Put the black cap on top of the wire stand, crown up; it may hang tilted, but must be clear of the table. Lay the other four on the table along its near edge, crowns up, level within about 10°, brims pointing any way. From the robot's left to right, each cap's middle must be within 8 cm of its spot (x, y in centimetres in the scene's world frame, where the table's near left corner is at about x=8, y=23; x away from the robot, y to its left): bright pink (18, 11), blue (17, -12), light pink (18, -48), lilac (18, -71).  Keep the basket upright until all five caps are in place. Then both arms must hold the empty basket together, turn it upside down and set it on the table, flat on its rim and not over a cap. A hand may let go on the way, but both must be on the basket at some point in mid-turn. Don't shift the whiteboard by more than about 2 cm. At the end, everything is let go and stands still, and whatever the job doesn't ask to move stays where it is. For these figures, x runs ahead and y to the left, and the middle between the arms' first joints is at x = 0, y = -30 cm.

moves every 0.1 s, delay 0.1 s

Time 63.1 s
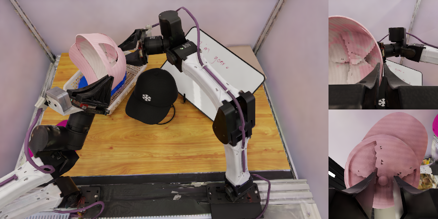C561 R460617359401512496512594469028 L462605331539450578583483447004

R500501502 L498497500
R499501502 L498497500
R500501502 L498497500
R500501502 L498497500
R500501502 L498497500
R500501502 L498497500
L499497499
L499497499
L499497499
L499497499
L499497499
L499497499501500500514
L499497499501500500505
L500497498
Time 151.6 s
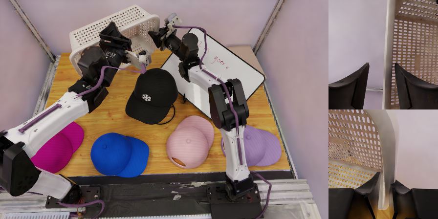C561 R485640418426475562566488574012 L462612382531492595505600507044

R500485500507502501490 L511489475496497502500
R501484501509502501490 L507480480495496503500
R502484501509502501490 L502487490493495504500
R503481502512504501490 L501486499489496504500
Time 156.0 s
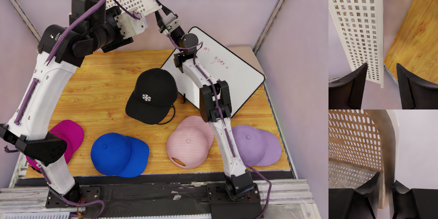C561 R490614426439433543580449532012 L457609381521548585536577448050

hold
hold
hold
L501502501
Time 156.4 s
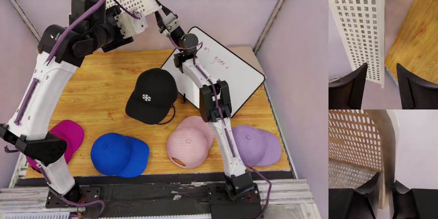C561 R490614426439433543580449532012 L457608381521548585536577448050

L500502501
L500502501
L501503502
L501505504
L501508509500500501500
L501511514501501502500
L502514518
L503514520501502502500
L504509516
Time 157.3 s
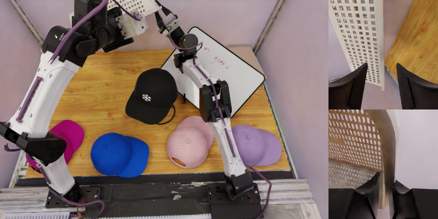C561 R490615427439433543579449533012 L456611384520548586535578448050

R500498499 L505511517
R500498499 L505514516
R500497499 L505516517
R500498499 L504514513
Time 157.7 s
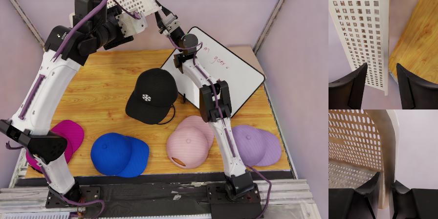C561 R490615427439433543579449533012 L456612388520546587534579450050

R500498499 L504513512
R500498499 L504512511
R500498499 L504512512
R500498499 L504511511
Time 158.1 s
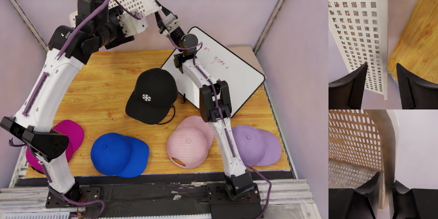C561 R490615427439433543579449533012 L456614390520546586534579450050

R500498499 L504511510
R499498499 L504510509
R499498499 L503508507
R500498499 L503507506
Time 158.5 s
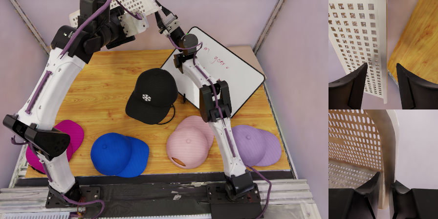C561 R490615427439433543579449533012 L456615392520547586534579449050

R500498499 L502506505500501500460
R500498499 L503506505500501500460
R500498499 L502507504499501500461
R499497498 L501503503500500500488
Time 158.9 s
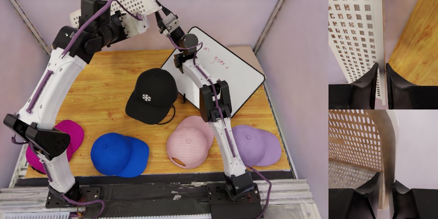C561 R490616427439434544580449532012 L457616392522547586534579448010

R499497498 L500502503500500500491
R499497498 L500502503500499500491
R499497498 L500501503500500500491
R499497498 L500502503
R499497498 L500501503
R499498498 L500501503
R498498498 L499501502
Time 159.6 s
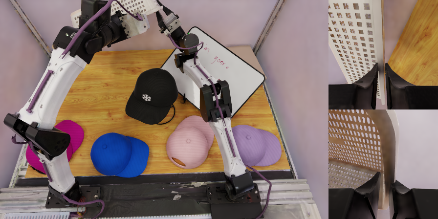C561 R491616428440434544580449532012 L458617393522547586534579448009

R498498498 L499501501
R497498497
R497498497
R497498497
R497498497500499500505
R497498497
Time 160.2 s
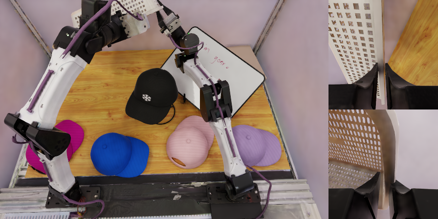C561 R491616428440434544580449532012 L458617393522547586534579448009

R497498498
R497498497
R497498498
R497498498500499500514
R498498497500499500511
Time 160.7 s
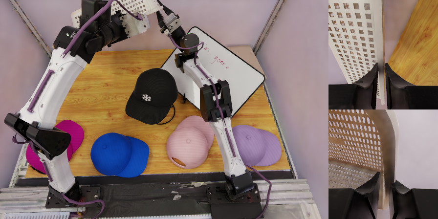C561 R491615427440433544580449533014 L458617393522547586534579448009

R500502496500500499525
R505512501499502498515 L500490497
R515527501496504497526 L499482495505500498492
R518540501495505497515 L499480496505500498491
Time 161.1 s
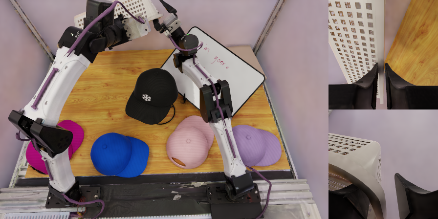C561 R489611422439430538579450534040 L457622394521551583532577444009

R525545495490505496529 L499481496505500498491
R530541489488505496519 L500481496505500498491
R533532482482505495527 L495486497505500498492
R537520477479506495515 L491491497504501499492
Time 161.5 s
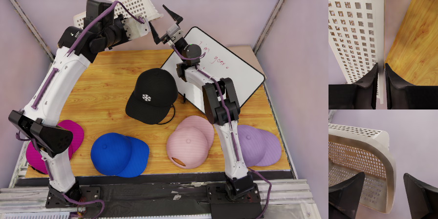C561 R492620415437435543578451539073 L457622394520551583532577445009

R531514488484506496511 L491493497503501499491
R527517489481506496500 L483505501501501501491
R524533493475506495500 L477518506499502503491
R521554502470506493500 L479525506498503503491
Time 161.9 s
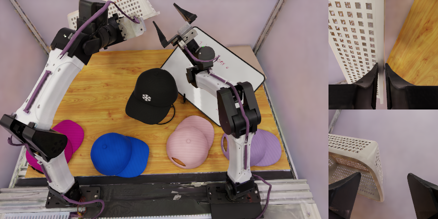C561 R500611400437440549577454544085 L451621392518550585531579447009

R521550501470507494500 L477528507497505504491
R522546501472507494500 L478526507499506503492
R523553498469508494500 L477525506499508503491
R521551504473508494500 L483517505500507501492
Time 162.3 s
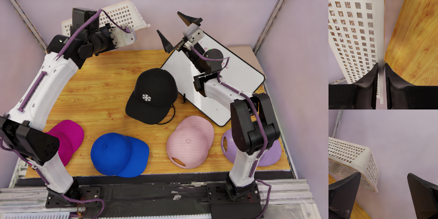C561 R504612391435451557576460552085 L441632393516557581526577441009

R522553503473508494500 L483516506501507501492
R522557501472508494500 L483519506501508501492
R523563496469508493500 L479526505500509502492
R521558500473508494500 L483521504500507501491
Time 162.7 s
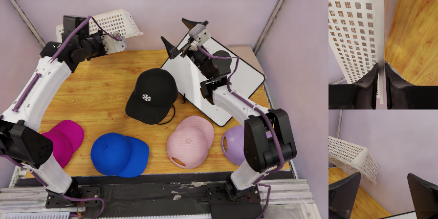C561 R507613385435459563576466556085 L434637393516559579522576439009

R522555497474508494500 L482522506501507502492
R523559495472508494500 L483522506502508502492
R524567490468508493500 L479526505502509502492
R522561496472507493500 L483520505501507501492
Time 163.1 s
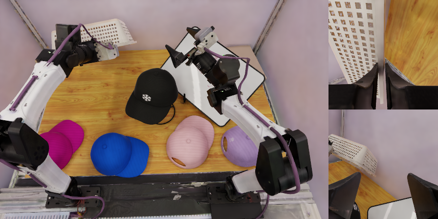C561 R511615375435470570576475560085 L423647394516562577516575436009

R523561492472507494500 L483521506502507502491
R523566490470507494500 L483522508503507503492
R524574484466507494500 L481530508502508503492
R520565492472507493500 L486524506501506502492
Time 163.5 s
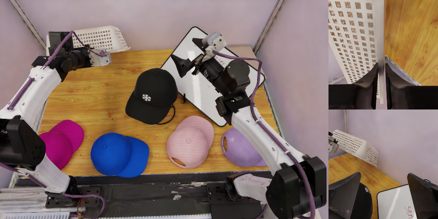C561 R516618365435481574576484563085 L415654394514563577511576436009

R521563490472507494500 L487525507502505502491
R521567488471507494500 L490528509502506502491
R520570492471507493500 L494529508502506501492
R518564493474507493500 L496536505502505500492
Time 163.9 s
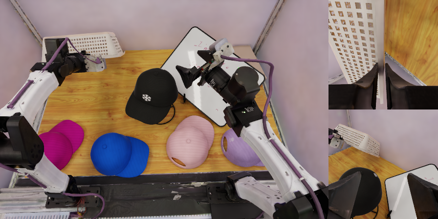C561 R520621356436490577577493563085 L408660395511563577507577436009

R516559498477506493500 L500540503503504499492
R514559505479506493500 L505546497507505498492
R512556510481505493500 L507545492510505498492
R511552514484505492500 L507540489514504498492
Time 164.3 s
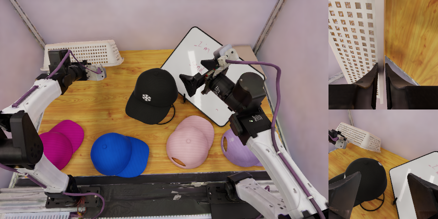C561 R521623352437496578578498563085 L407670393511561579505579438009

R510548515486505492500 L507538485514504498492
R509546515487505492500 L507541484512504498492
R509544515488505493500 L507544483509504498492
R508541514489504493500 L507549483505504499492
